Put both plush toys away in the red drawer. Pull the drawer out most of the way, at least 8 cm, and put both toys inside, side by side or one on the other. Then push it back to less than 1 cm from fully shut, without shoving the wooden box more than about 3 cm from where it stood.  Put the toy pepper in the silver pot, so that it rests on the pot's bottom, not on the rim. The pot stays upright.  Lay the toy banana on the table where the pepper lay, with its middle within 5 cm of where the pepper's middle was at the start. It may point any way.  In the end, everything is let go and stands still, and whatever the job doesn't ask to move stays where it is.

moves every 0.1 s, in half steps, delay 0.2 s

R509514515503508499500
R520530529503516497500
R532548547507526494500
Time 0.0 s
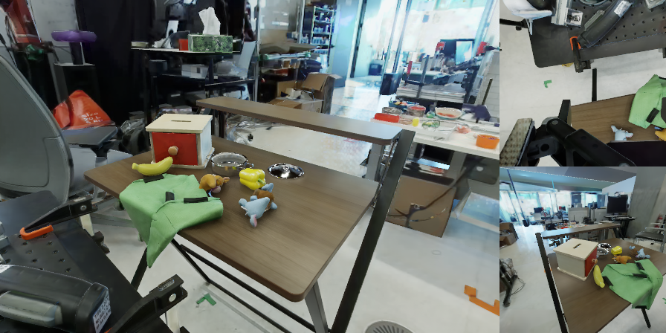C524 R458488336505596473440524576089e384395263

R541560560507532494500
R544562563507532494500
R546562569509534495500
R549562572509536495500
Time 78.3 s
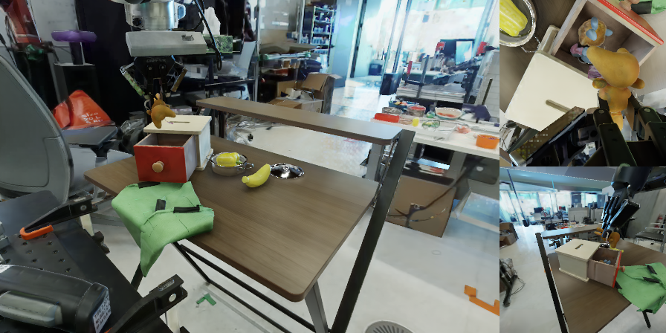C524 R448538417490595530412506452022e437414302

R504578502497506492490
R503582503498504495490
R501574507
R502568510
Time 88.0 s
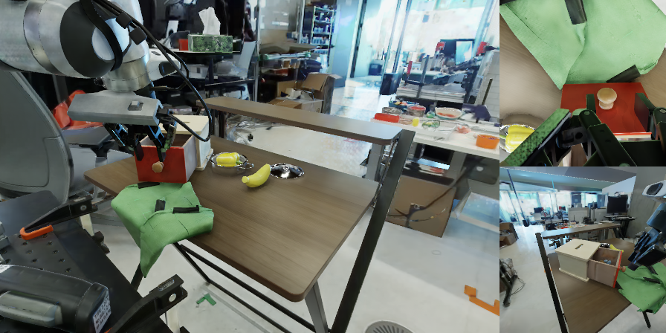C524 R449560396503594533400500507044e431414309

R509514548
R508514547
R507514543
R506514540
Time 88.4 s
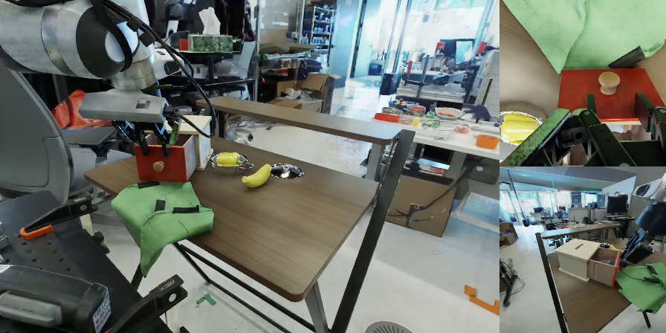C524 R450561401502594534400500506044e432416311

R507514538
R507514538
R507514538
R506514536
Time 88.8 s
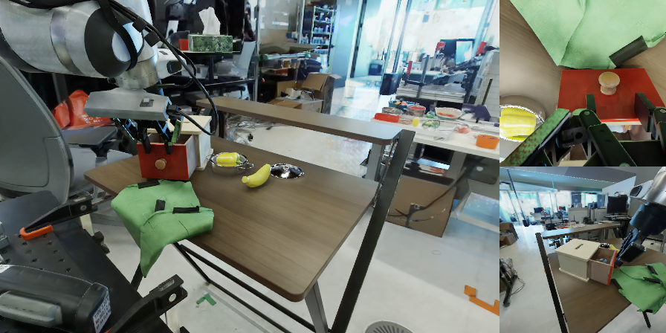C524 R450561404502594534400500506044e432417313

R505514528
R505514524
R504512519
R505512518
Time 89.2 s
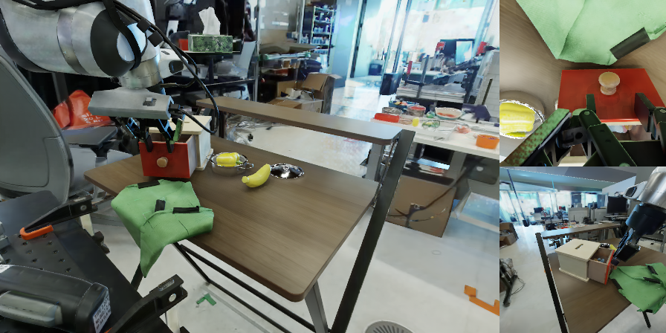C524 R450561406502594535400500506044e432418314

R505512518
R503512517
R503510512
R501506507
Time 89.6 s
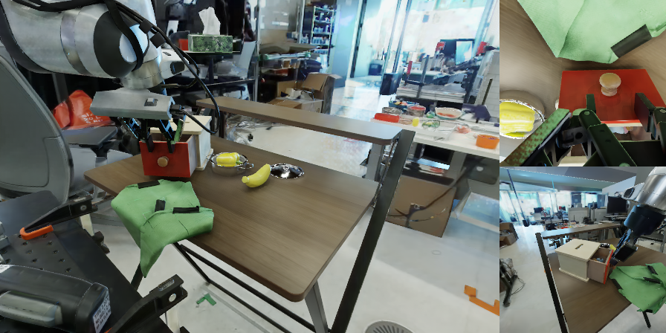C524 R451561407502594534400500507044e433419315

hold
hold
R499496497
R499496497
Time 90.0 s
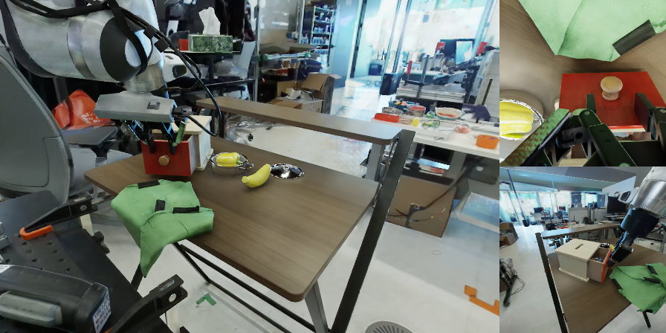C524 R451563409502594534400500507044e433420316

R500496496
R500496496
R500496496
R500496496
R500496496
R500496496
R500496496
R500496496
R500496496
R500498496
R500498496
R500500496
R499500497
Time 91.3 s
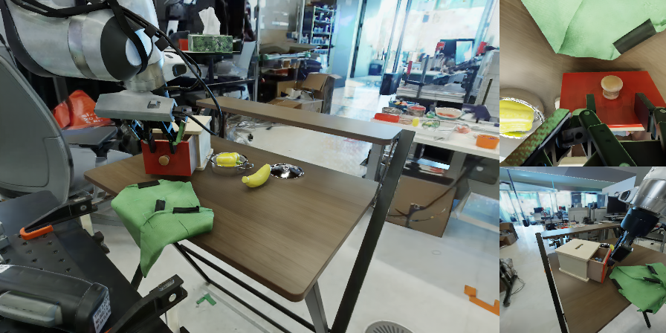C524 R451562409502594535400500506044e433420316

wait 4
R501500522
R502500545
R502500545
R501504557
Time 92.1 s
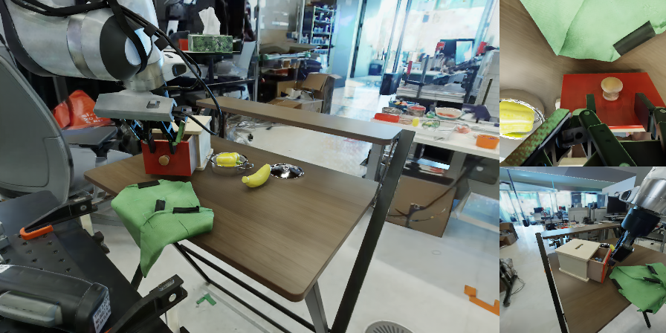C524 R451562409502594534400500507044e433420316

R499508561
R499512556
R499516556
R501518553
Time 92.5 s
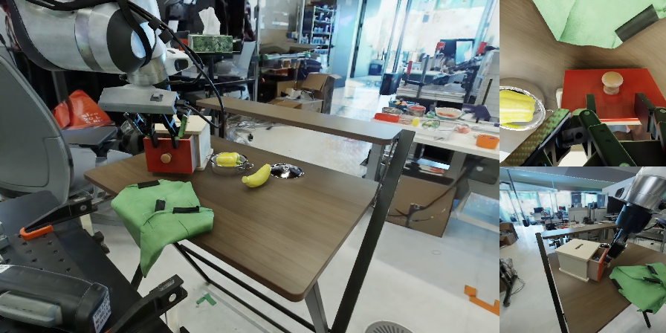C524 R452560414503594534400501507044e433420317

R500518550
R499518546
R498516543
R498516543
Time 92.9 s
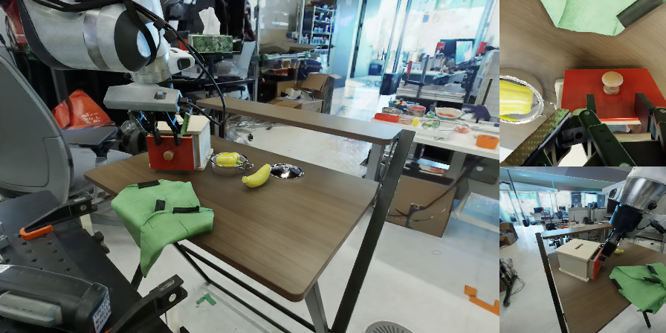C524 R452560417503594534400501507044e433422318

R498516543
R498516543
R496516538
R496516533
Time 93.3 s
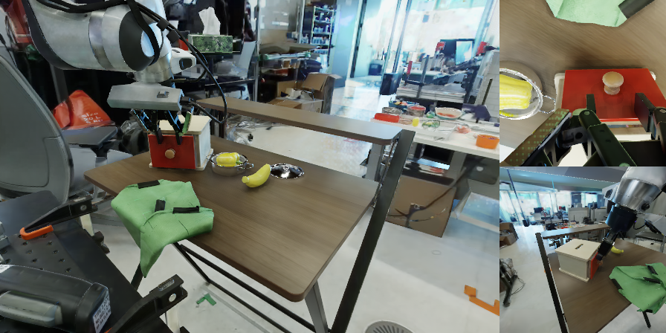C524 R453560420503594534400501507044e433423319

R495516526
R496516524
R494516524
R495516522
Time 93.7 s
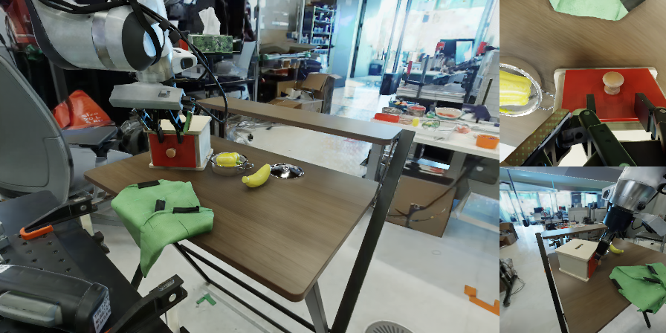C524 R453560421503594534400501507044e433424320

R496514520
R498512514
R500506509
R500500504
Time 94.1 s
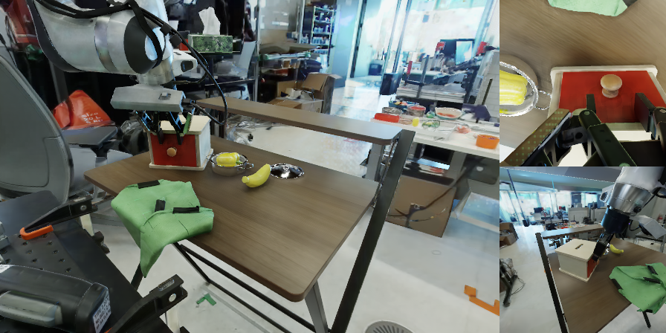C524 R452562424502594534400500506044e434425321

R501496503
R499496502
R500496500
R500496500
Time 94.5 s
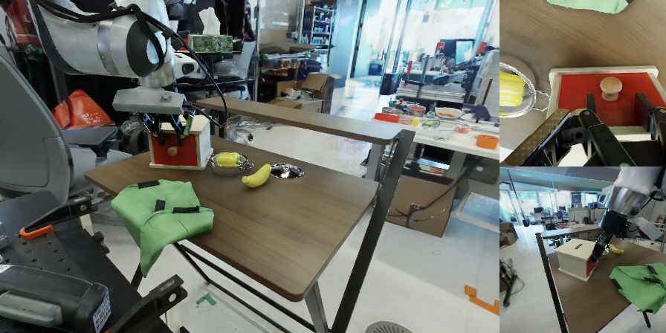C524 R452563425502594534400500507044e434426322

R500496500
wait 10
R497492477
R496488455
R500488426493502501481
R507490400488504501481
R509492395487504501485
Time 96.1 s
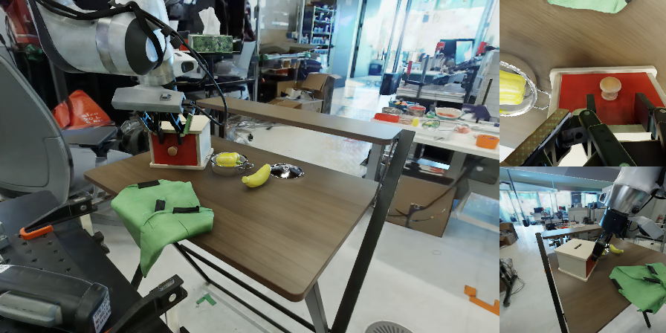C524 R452562422502594534400500507041e434424320

R516500389479506502495
R520508386472506503500
R523510394470506504500
R525512395467508505500
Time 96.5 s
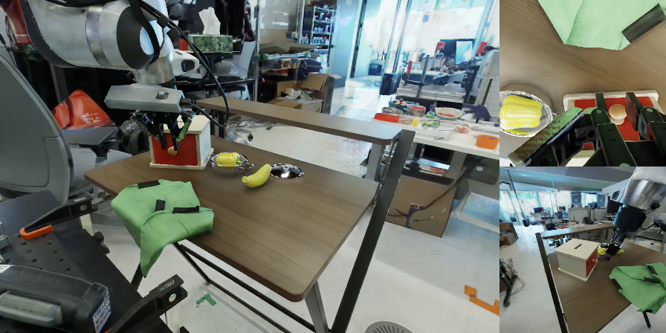C524 R455562409503597526401500510026e434420316

R526514396467508505500
R525512404469508506500
R520524419474506504500
R516532435481504503500
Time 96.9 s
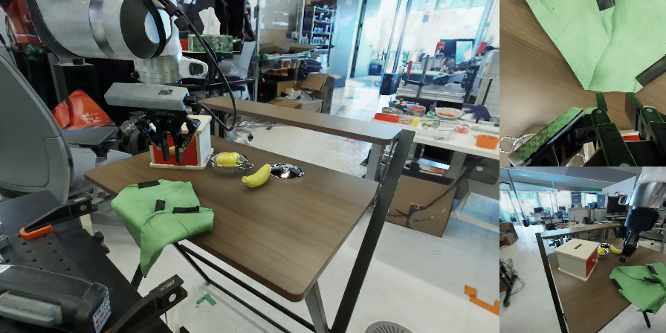C524 R460564395501600510401500515026e434418312

R512538448484502502500
R508534462488502501500
R505538474493500501500
R505540485
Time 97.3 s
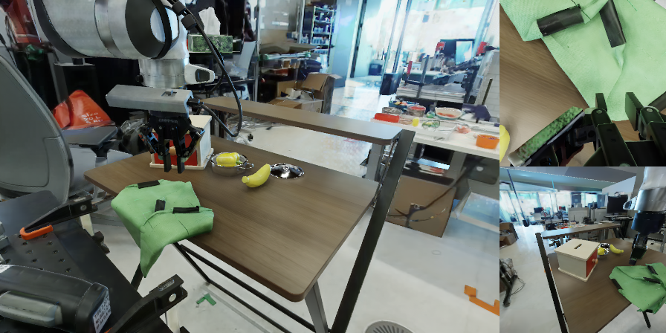C524 R462566388500600502402500518026e435418312

R503540488
R506540492
R508536497
R510534502
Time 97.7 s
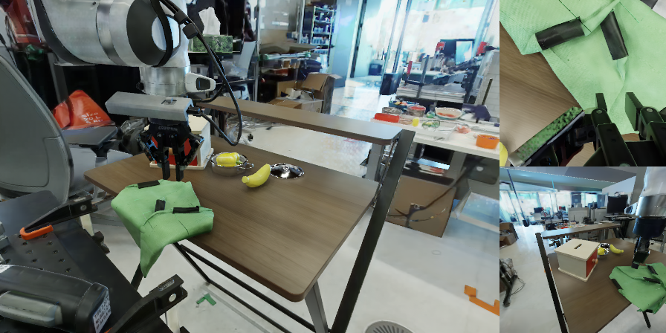C524 R461570386499600500402499518026e436419312

R511536505
R511536505
R511532505
R512526503
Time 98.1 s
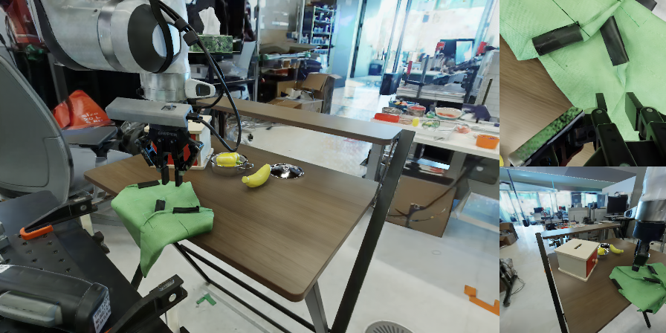C524 R461572386498600499402498518026e436420314

R514522504
R514518504
R511518505
R512518503
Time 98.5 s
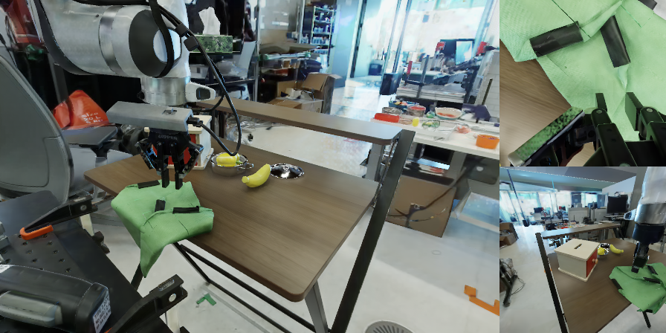C524 R461573386498600499402498518026e437421314

R507518503
R505514502
R503508503
hold
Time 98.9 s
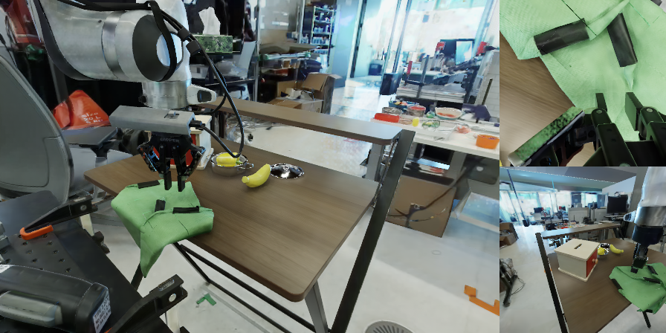C524 R462575386500600500401500517026e437422315

hold
R500496500
R499496497
R499496497
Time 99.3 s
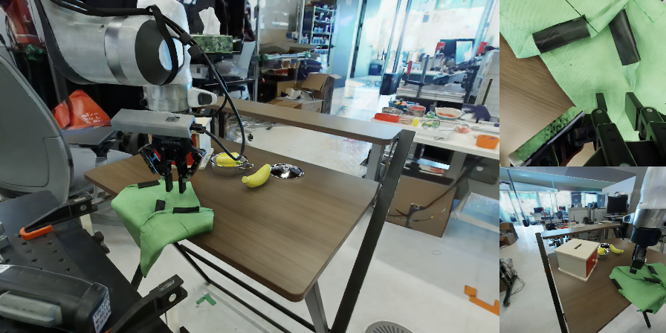C524 R462576387500600500402500518026e438423315

R500496496
R500496496
R500496496
R500496496
R499496497
R499496497
R499496497
R499496497
R500496496
R498498495
R498498495
R498500495
R498500495
hold
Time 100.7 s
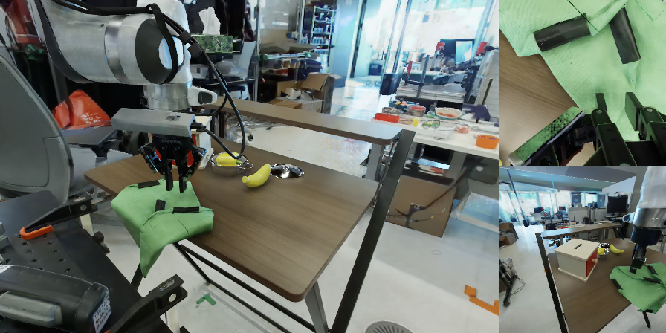C524 R462575387500600500402500517026e438423315

hold
hold
hold
hold
